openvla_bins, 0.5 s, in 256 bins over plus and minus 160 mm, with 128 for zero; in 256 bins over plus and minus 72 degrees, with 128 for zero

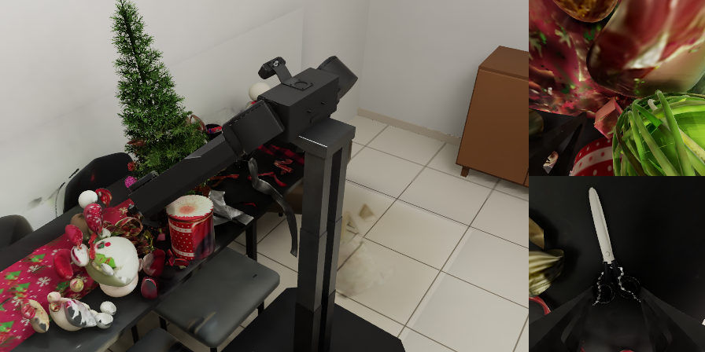R -103 -59 2380, -11 78 62, 57 -46 68, 65. L -386 205 1968, -3 74 68, 31 -64 70, 77. Base. Camera 2069, 0 -83 -56

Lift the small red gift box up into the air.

128 128 128 128 128 128 150 128 127 129 128 128 128 194 128 128 128
